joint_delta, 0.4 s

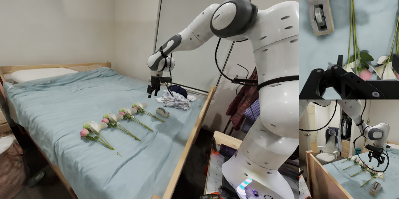R joints -20 30 -2 -102 7 131 -24, 613 -232 188, 2 8 -100, 3 100 8, 82. Camera 192 477 537, 48 -77 -42, -82 -57 10

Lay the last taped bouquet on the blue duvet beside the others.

R503438492444483476504506
